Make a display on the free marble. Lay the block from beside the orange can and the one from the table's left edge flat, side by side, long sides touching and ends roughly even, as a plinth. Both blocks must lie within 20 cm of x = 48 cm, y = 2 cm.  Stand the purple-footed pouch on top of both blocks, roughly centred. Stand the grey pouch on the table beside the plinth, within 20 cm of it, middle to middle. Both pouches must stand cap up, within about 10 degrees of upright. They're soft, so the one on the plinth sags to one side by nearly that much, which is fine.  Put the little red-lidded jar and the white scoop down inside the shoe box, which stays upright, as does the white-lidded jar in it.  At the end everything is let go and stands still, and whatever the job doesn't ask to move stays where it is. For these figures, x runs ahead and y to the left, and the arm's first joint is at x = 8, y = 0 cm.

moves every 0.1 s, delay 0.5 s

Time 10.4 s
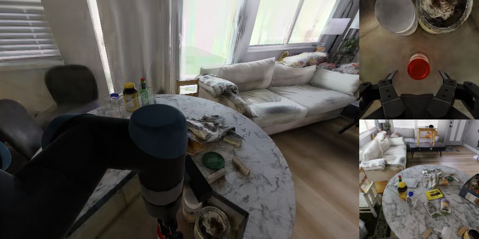C534 R490603297499600500541500409063

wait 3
R495495503500501500500
R490489507500502500500
R478478515500504500500
R469471521500506500500
R458465528500508500500
R453464532500509500500
R447468536500509500500
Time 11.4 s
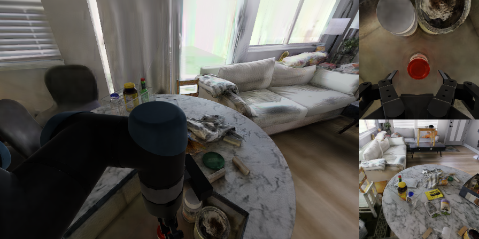C534 R490601297500600500541500409063

R445472537500509500500
R443482538500509500500
R442488539500510501500
R440499540500510501500
R440504540500510501500
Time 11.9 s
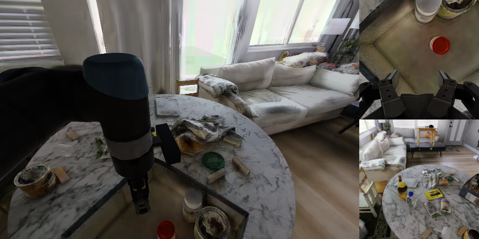C534 R474587309500600500530500405063

R440513539500509500500
R441517538500509500500
R442522538500509500500
R443523537500509501500
R443524537500508501500
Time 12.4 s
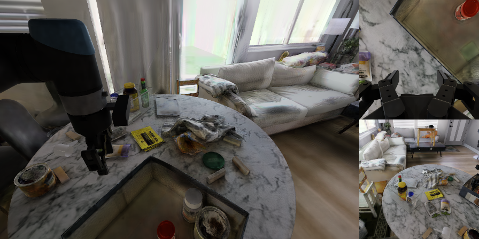C534 R449579327500600500515500401063

R443524537500508501500
R443524537500508500500
R443524537499509500500
R444524535499509501500
R446523534499508501500
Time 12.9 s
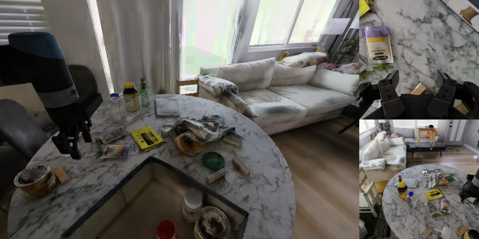C534 R423587345500600500501500400063

R457519527500506501500
R466515522500505500500
R481509512500503500500
R489505507
R497502502
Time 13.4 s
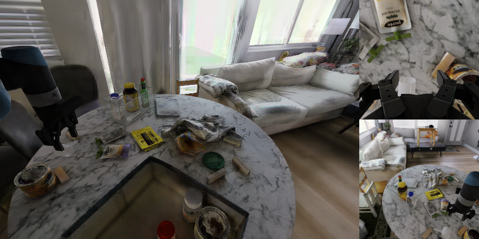C534 R398597362500600500487500401063

R499502501
hold
hold
R500509500
R500516500
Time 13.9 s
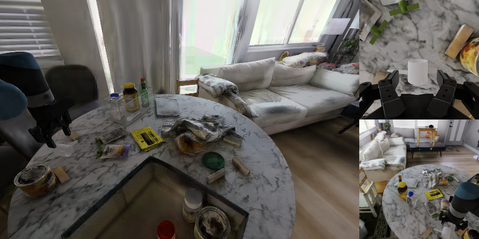C534 R386601370500600500482500402063

R499524500499501500500
R499527499
R499527498
R499524497
R499520498
R498518498
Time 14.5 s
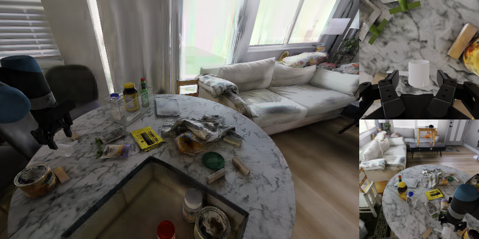C534 R387605370500600501482501402063

R498511497
R498506497
R499501497500500500460
R499500498500500500460
R499500498500500500460
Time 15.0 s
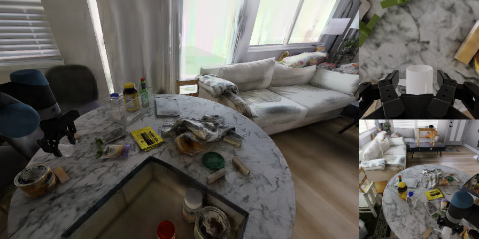C534 R387614371500600500481500402063

R499500498499500501460
R499500498499500501460
R499501498500500500460
R500501499500500500460
hold
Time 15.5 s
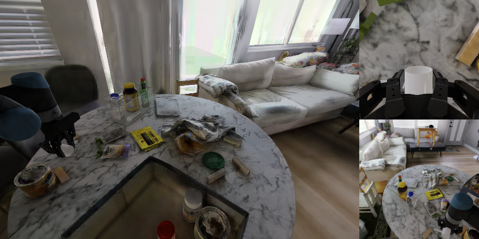C534 R386616370501600500481500402042

hold
hold
hold
R506494494
R512488489
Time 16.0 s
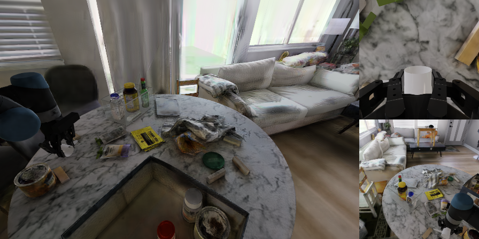C534 R386616370500600500481500402040

R525475479
R534468473
R545461465
R549461462
R552462459
R553463459
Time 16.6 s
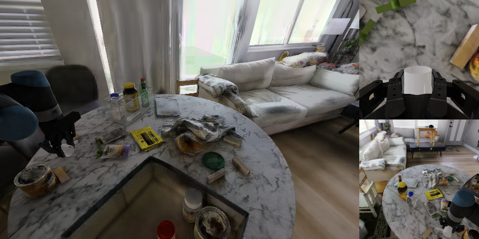C534 R389613368500600500481500402040

R555465459
R555465459
R556466458
R556466457
R556467457
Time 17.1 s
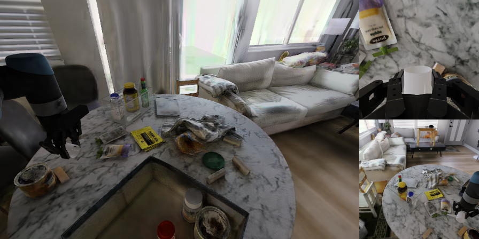C534 R409597351499600499481499402040

R556467457
R556468457
R557469456
R558480456
R559491454
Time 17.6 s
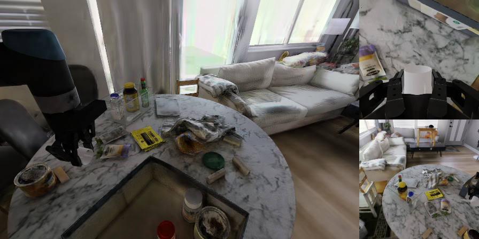C534 R434582331499600500481500402040

R551519460
R544539466
R527561479
R516569487
R505566496
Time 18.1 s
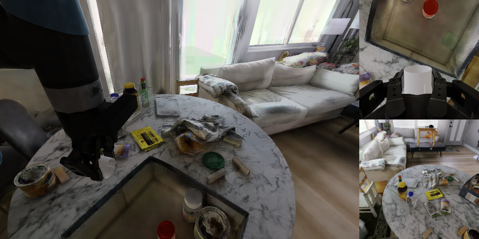C534 R459570311499600500481500402040

R502558498
R500539500
R499526500
R500510500
R500504500
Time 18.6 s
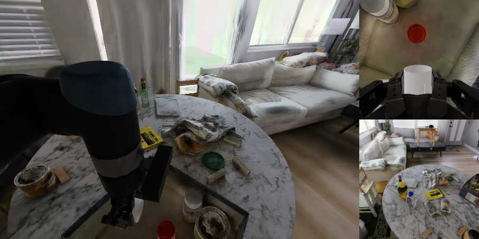C534 R474592299500600500481500402040

hold
hold
R500507499
R500514499
R500519500
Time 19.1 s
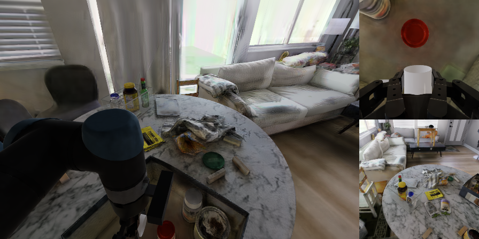C534 R474606299500600500481500402040

R500519500
R500516500
R500514500
R500507500
R499504500
hold
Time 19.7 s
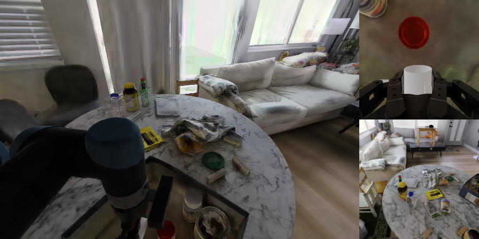C534 R474611299500600500481500402040

hold
hold
hold
R500499500500500500522
R500499500500500500522
